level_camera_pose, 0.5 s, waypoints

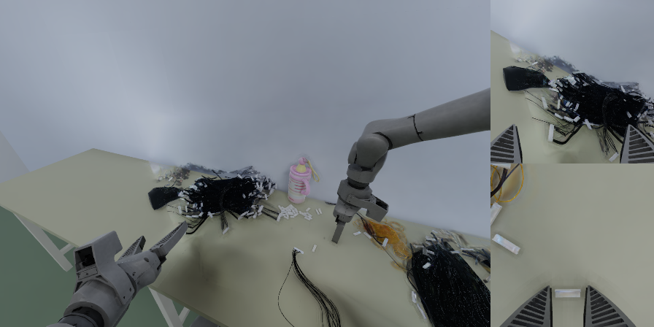R 344 573 448, -1 100 0, -61 0 -79, 38. L -225 414 331, 2 36 93, 94 -33 11, 119. Base. Camera 589, 0 50 86, 100 0 0
R586643362499600500439500421038 L444603333502536593594467511119 B500500500

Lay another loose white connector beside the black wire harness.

R586644362500600500439500421023
